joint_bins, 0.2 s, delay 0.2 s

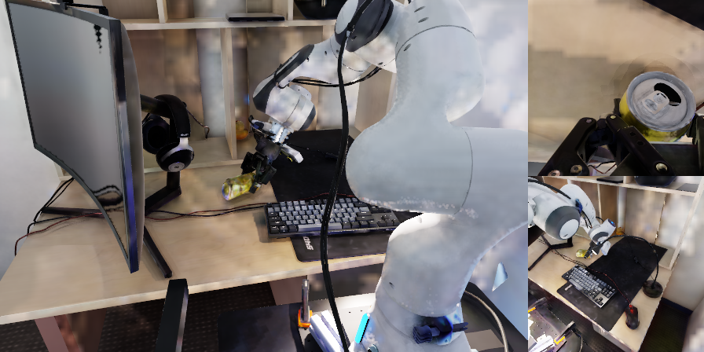R joints -17 55 29 -90 13 126 -121, 618 193 23, -24 54 -80, -91 -40 1, 61. Camera -343 291 579, 87 -14 -47, -16 -99 0

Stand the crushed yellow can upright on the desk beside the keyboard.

128 128 128 128 128 128 128 60
